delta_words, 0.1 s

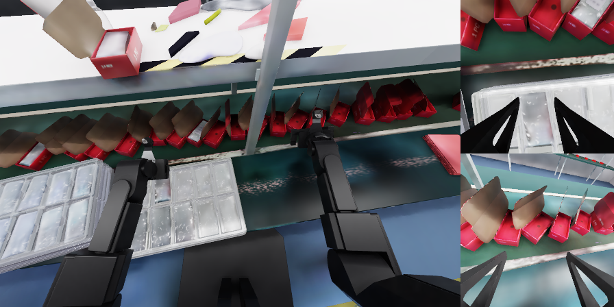R 312 503 394, 13 51 85, 98 -18 -5, 99. L -270 541 238, -4 91 41, 100 0 8, 58. Base. Camera 639, 0 87 50, 100 0 0

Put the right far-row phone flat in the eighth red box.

L left 8 up 2 near 23 ccw 4 open 2 B500500500
